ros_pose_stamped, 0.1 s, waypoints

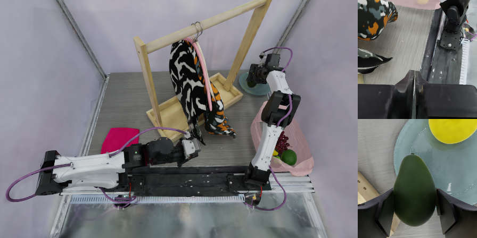R 598 -436 95, 70 -2 -72, -14 -98 -11, 59. L 83 -41 220, 22 -91 -36, -97 -23 0, 0. Camera -113 16 852, 50 2 -87, -1 -100 -2
right_pose: {position: {x: 0.5976, y: -0.4363, z: 0.0954}, orientation: {x: -0.923, y: 0.086, z: -0.375, w: 0.025}}
right_gripper: {position: 0.0591}
left_pose: {position: {x: 0.0831, y: -0.0411, z: 0.2202}, orientation: {x: 0.647, y: -0.513, z: 0.444, w: 0.349}}
left_gripper: {position: 0.0000}

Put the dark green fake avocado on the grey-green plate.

right_pose: {position: {x: 0.6606, y: -0.4377, z: 0.1037}, orientation: {x: -0.891, y: 0.077, z: -0.446, w: 0.030}}
right_gripper: {position: 0.0182}
left_pose: {position: {x: 0.0827, y: -0.0413, z: 0.2205}, orientation: {x: 0.646, y: -0.512, z: 0.444, w: 0.351}}
